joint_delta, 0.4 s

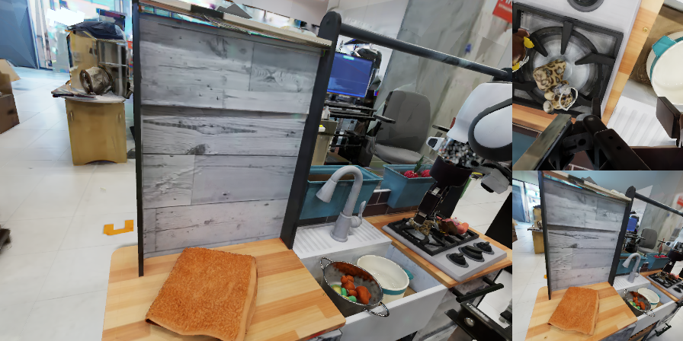R joints -32 51 13 -104 -26 158 -23, 614 -186 216, 9 -2 -100, -38 92 -5, 58. Camera 261 481 514, 84 -38 -38, -35 -92 15

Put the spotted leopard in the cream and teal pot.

R435535534571515466408506
